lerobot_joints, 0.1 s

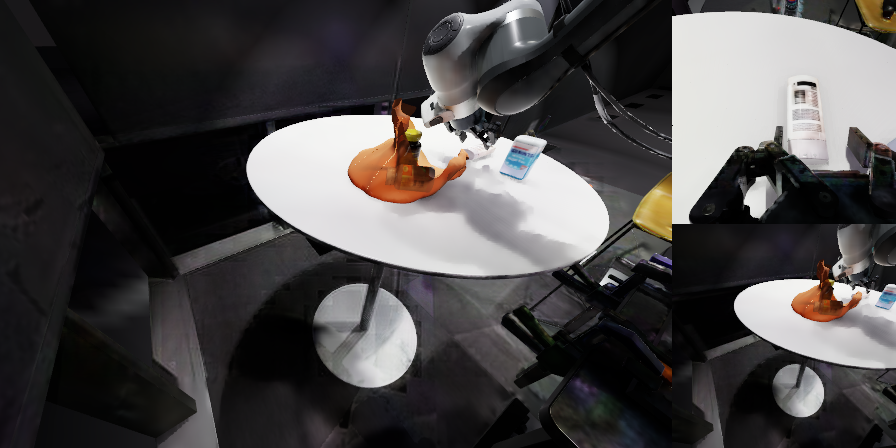R joints 1 35 -2 -106 -59 122 -51, 623 -166 49, -1 -76 -65, -100 -2 3, 68. Camera 288 515 259, 65 -44 -62, -53 -85 4
{"j1.pos": 1.5, "j2.pos": 34.5, "j3.pos": -1.7, "j4.pos": -105.8, "j5.pos": -58.7, "j6.pos": 121.6, "j7.pos": -50.8, "grip.pos": 78}

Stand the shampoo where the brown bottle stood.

{"j1.pos": 0.8, "j2.pos": 36.0, "j3.pos": -2.2, "j4.pos": -105.8, "j5.pos": -59.7, "j6.pos": 124.9, "j7.pos": -48.6, "grip.pos": 78}
